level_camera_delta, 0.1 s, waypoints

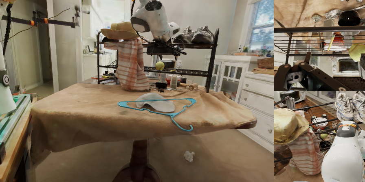R 192 14 911, 40 63 66, -86 2 51, 89. Camera 241, 1 24 97, 100 -6 0

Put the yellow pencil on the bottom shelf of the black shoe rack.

R485496497502498501499
